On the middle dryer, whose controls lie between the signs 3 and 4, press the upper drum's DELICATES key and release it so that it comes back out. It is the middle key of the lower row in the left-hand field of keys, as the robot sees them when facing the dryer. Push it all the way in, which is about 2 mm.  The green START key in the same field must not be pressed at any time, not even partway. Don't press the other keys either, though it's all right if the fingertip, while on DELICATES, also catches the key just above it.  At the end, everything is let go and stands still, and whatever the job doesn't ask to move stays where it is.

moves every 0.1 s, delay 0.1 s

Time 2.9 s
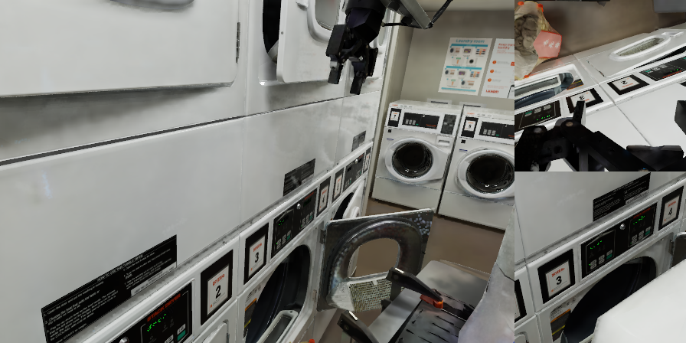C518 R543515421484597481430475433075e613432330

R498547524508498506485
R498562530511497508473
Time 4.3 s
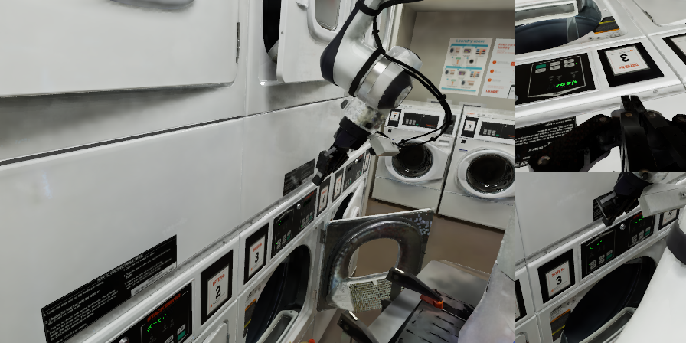C518 R540574447458590513440483422000e584434361

R496562540513496504500
R495574545514496507500
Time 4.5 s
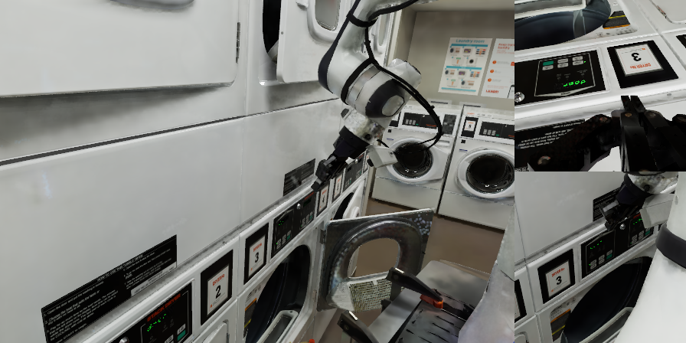C518 R539581451455587519441487420000e575438367

R498583549514495507500
R499587552515495507500
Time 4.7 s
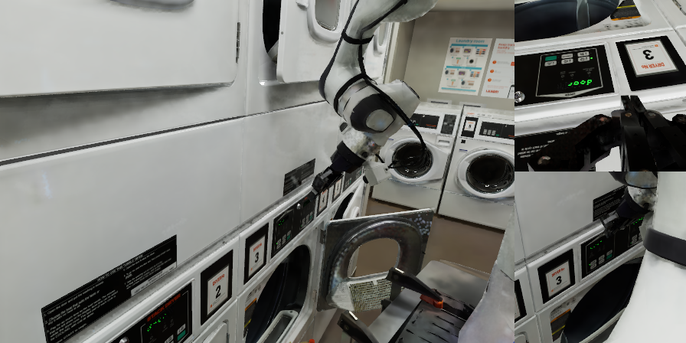C518 R539589455451585522442488419000e568443373

R498583551515496506500
R497578548514496506500
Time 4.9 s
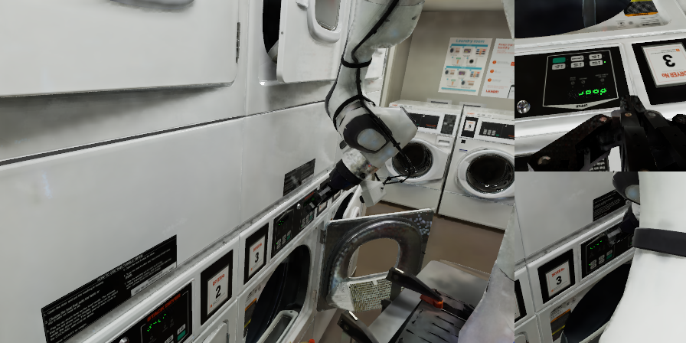C518 R539603462447580528444492417000e560454384

R496566541512497505500
R495555536511497505500
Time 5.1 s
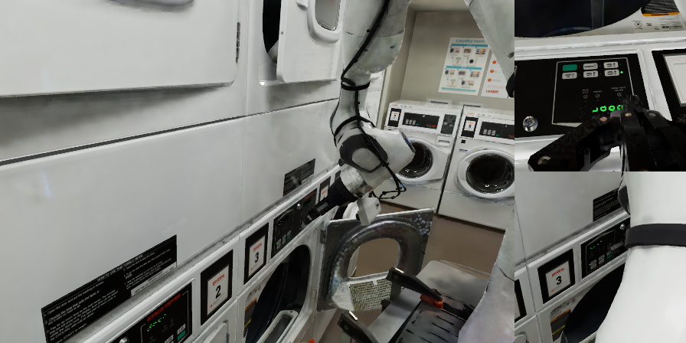C518 R539611466445577531445494416000e556461390

R495540530509498504500
R496528525508498503500
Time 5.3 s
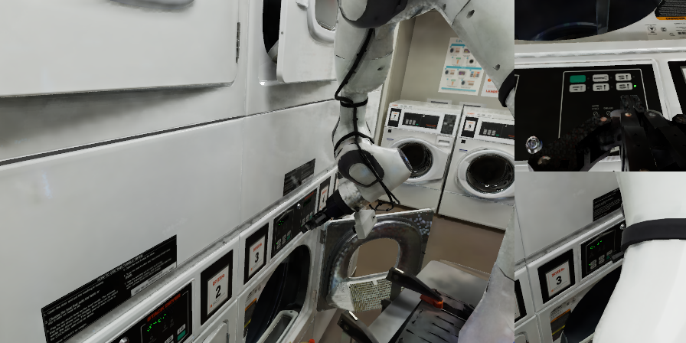C518 R539619469443575533446496416000e554469395

R497516519506499502500e493524510
R497507514505499502500e495514505
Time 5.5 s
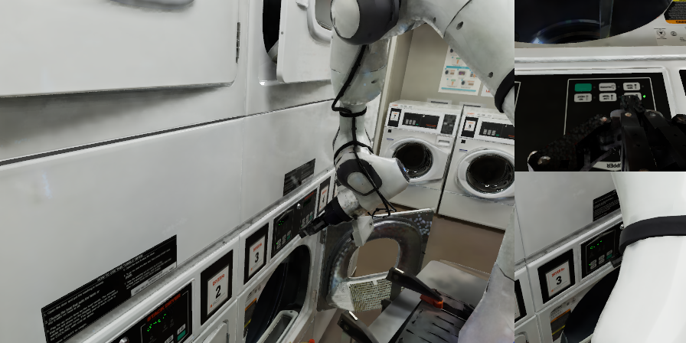C518 R538624471442574535447498415000e552474397

R498501511504499501500
R499499509503499501500
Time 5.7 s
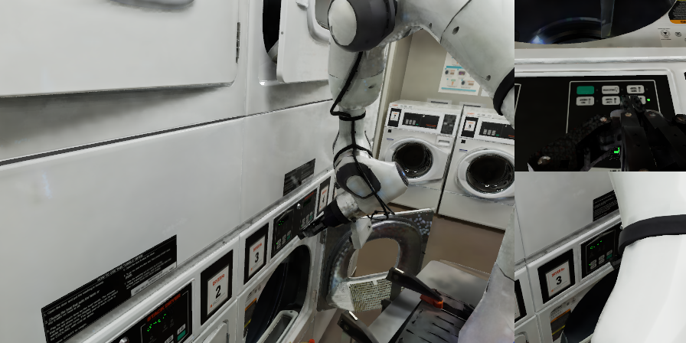C518 R538625472441573535447498415000e552476398

R499498508503500501500
R499498507
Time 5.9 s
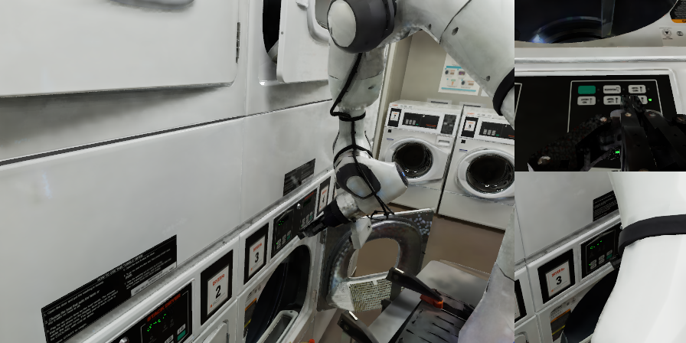C518 R538625473441572535447498415000e552476398

R500500505
R500501503
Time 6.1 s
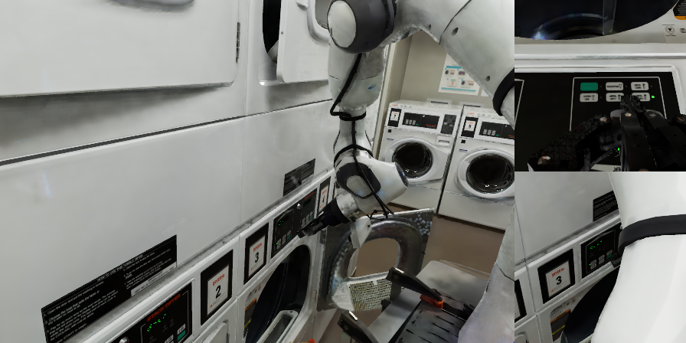C518 R538625474440572536447499415000e552477398

hold
hold
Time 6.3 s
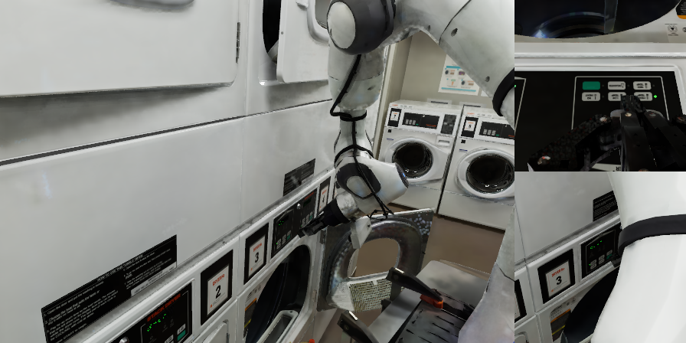C518 R538625475440571537447500415000e552477399

hold
hold
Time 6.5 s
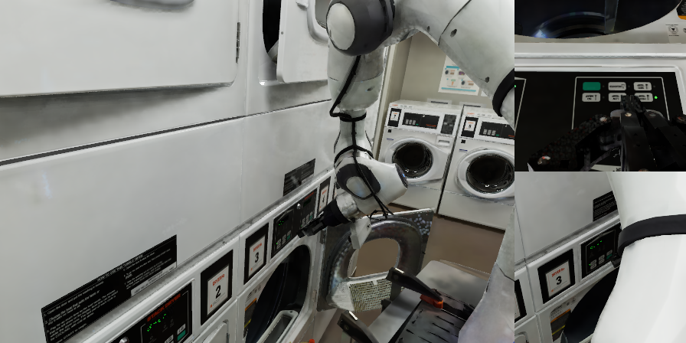C518 R538625475440571537447500415000e551477399

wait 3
R498504501
R495509503
R492518505
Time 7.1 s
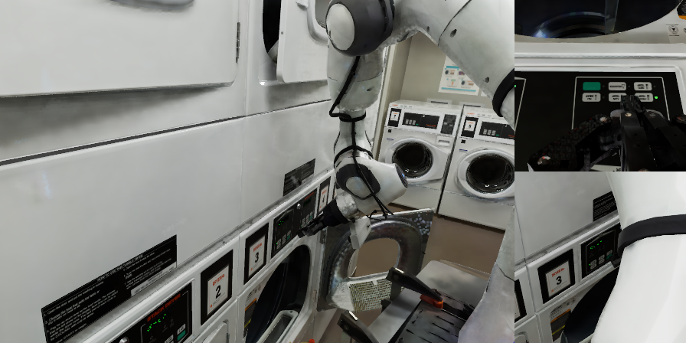C518 R538625475440571537447500415000e551478399

R488526507e485528503
R485530508e483533503
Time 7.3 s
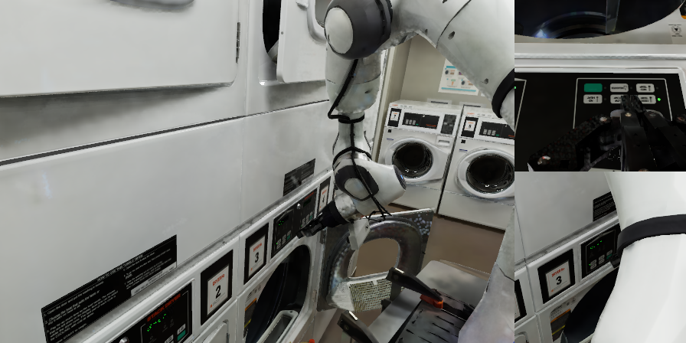C518 R537627476440571538447501415000e550479399

R484532509
R485528510
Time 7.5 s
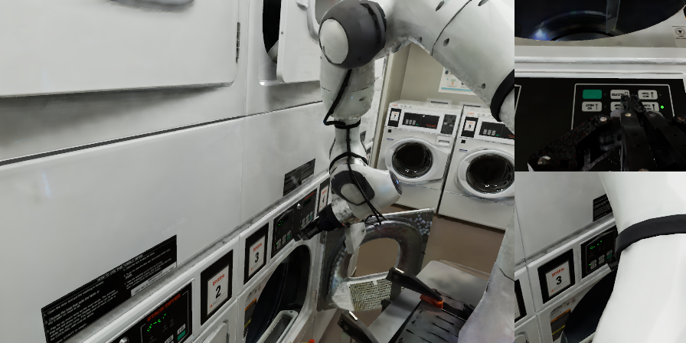C518 R535631477440571538448501415000e548483399

R486522511
R487515511
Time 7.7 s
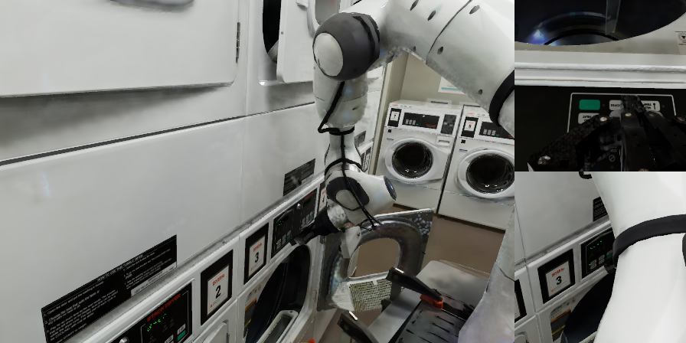C518 R532634478440571537449502414000e546487400

R488510510e490516497
R489506509e490512496
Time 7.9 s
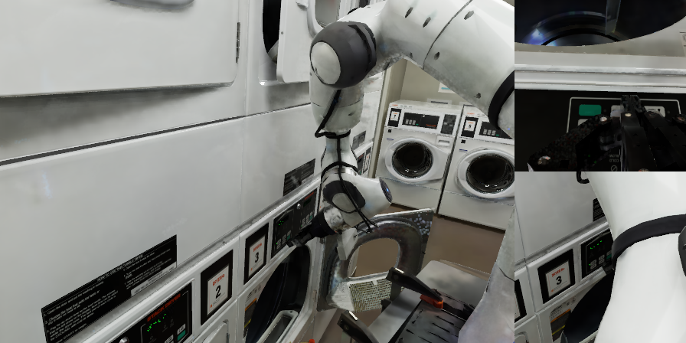C518 R530636479440570537449502414000e545490400

R490504507498502500500
R491503506498502500500
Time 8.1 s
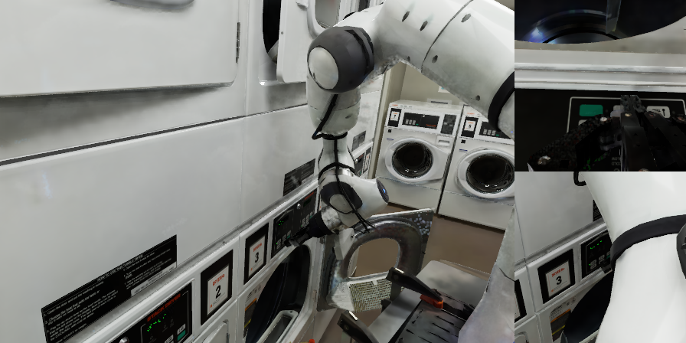C518 R529637480440570537449502414000e544492399

R492503506497502500500
R496503505497502500500
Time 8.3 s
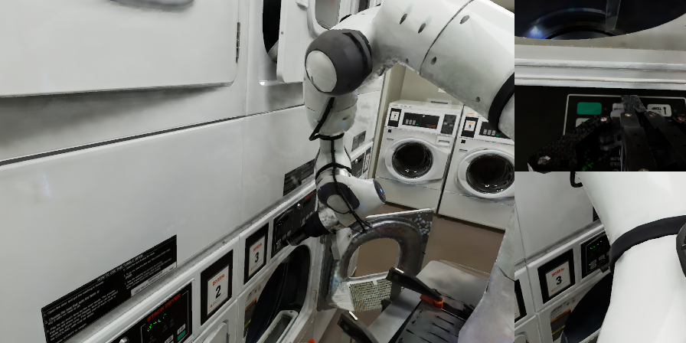C518 R527637481439570537449502414000e543493399

R497502505497502500500
R497502504498502500500
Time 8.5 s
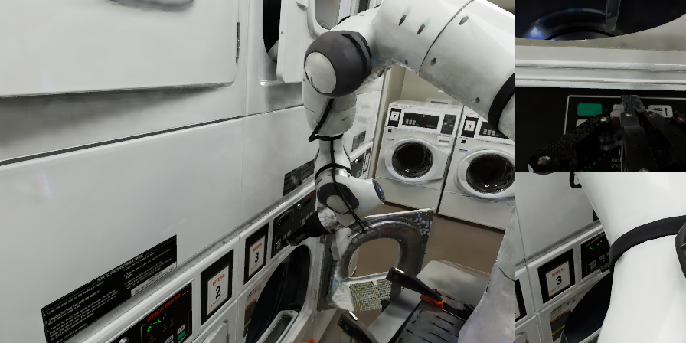C518 R527637481439570537449502414000e543493399

R496501504498502500500
R496501503498502500500
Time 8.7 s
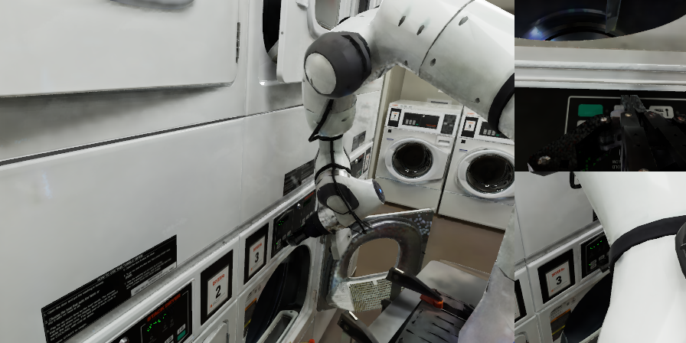C518 R527638481440570537449502414000e543493399

R496501503498502500500
R496500503
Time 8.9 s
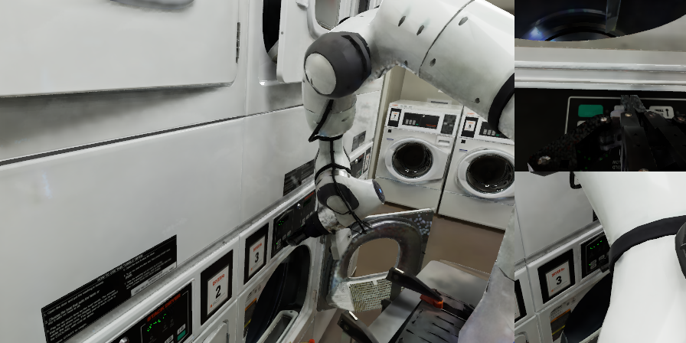C518 R527638481440570537449501414000e543493399

R496500503
R496500503
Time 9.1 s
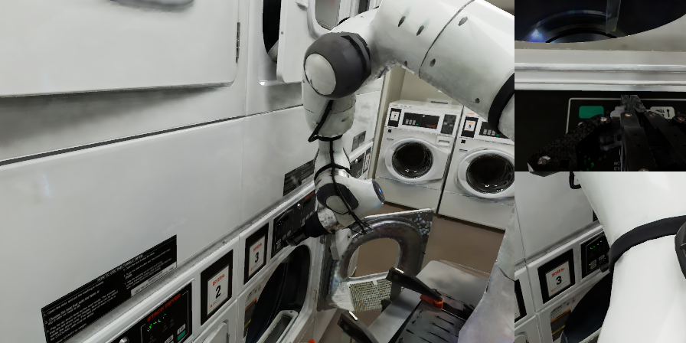C518 R527638481440571537448501415000e543493399

R496499503
R495499502
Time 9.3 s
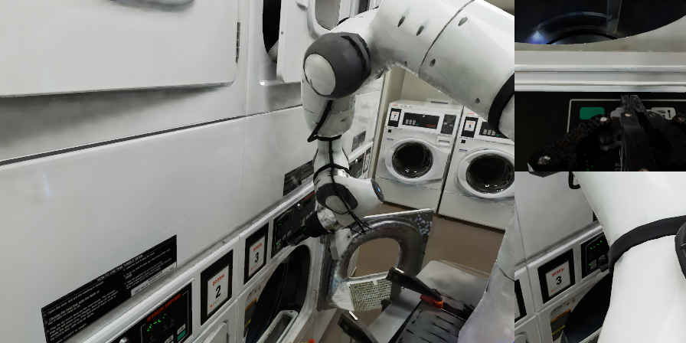C518 R527638481441571537447501415000e543493399

R495498502
R495498502
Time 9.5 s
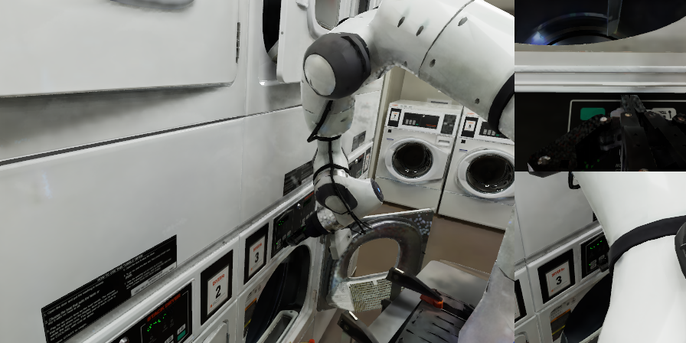C518 R528638482441572537447501415000e543494399

R500498499
R505498496
R512496491
R520494486
R530489480500499501525
R539485474500499501525e504479496
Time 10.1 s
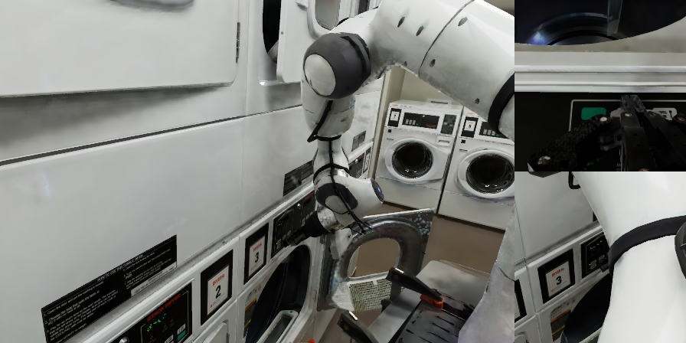C518 R528638482441572538447501415001e543493399

R544479468500499501540e505473494
R544473464500498500540
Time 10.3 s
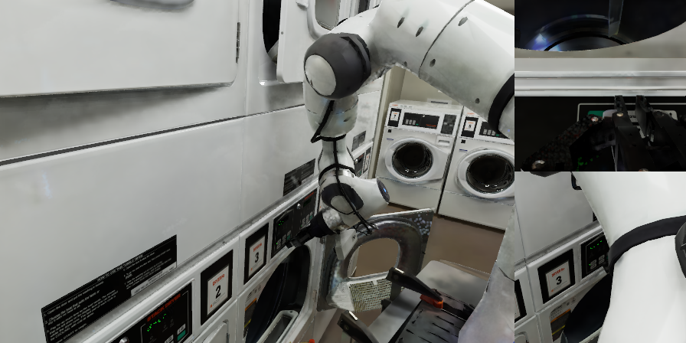C518 R533637481441571538446500416016e543493399

R537472464500498500540
R530472465500497500540
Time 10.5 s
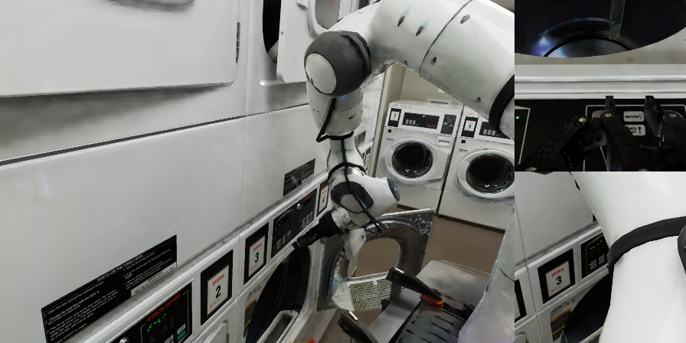C518 R538635479442572538446500416033e543491398

R523475469501497501540
R518479472501497501537e500478490
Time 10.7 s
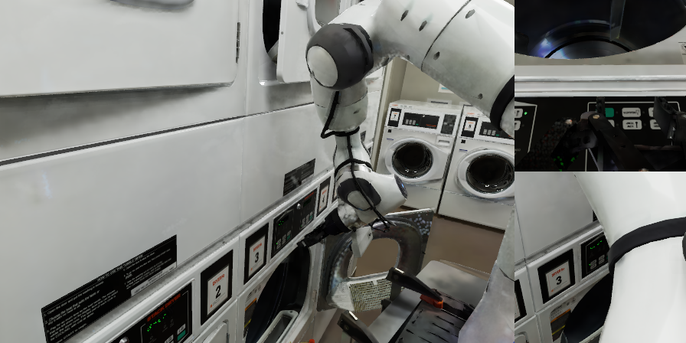C518 R542632477442572538446500416054e543488397

R514485475501497501529e499483491
R511489476500497500520
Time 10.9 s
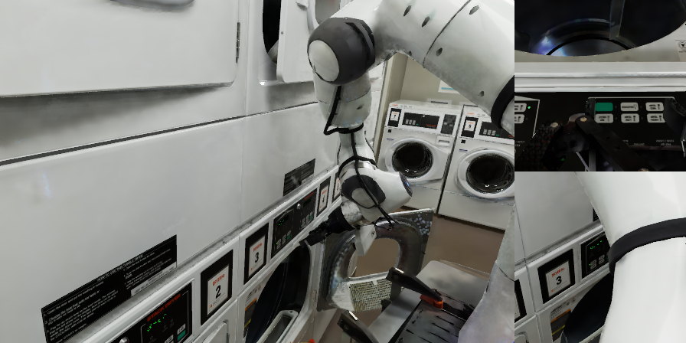C518 R543631476441572538446500416067e543487397

R509492478500498500512
R510493480
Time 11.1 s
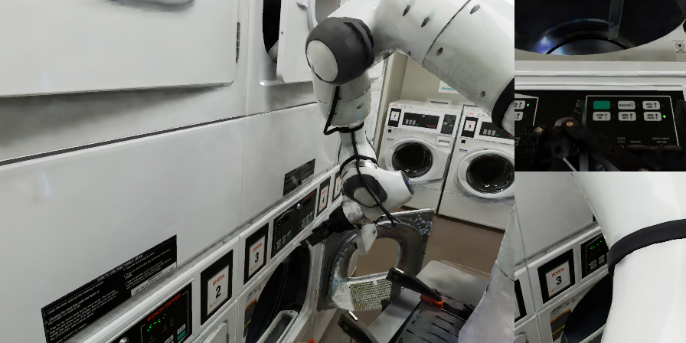C518 R543630475441572537447501415081e542486396

R511493482
R512493483
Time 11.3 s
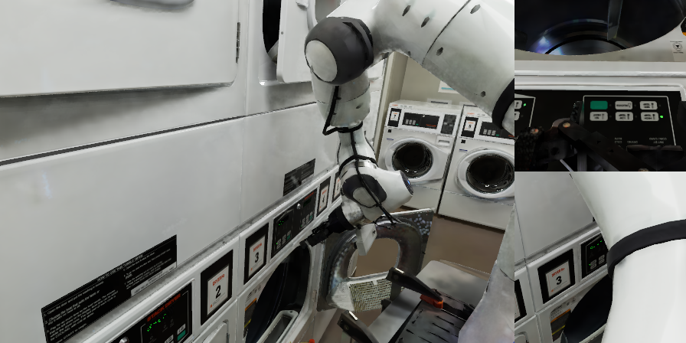C518 R543630474441572537447501415083e542486395

R511493484
R509495486
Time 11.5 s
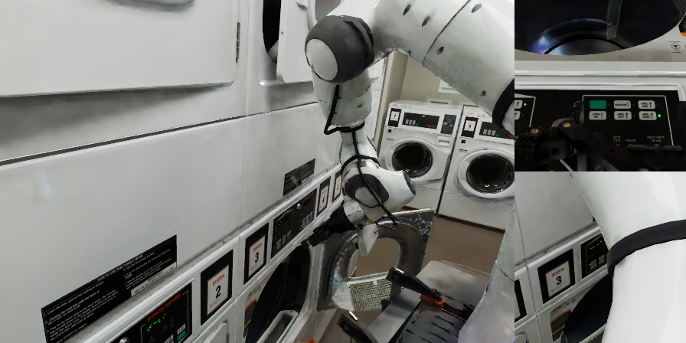C518 R544629473441572537447501415083e542485395

R506497489
R503499494
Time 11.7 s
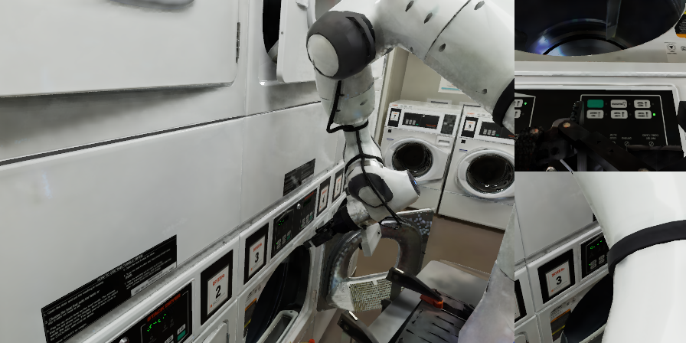C518 R545628471441571537447501415083e543484395

R501501498
R500502501
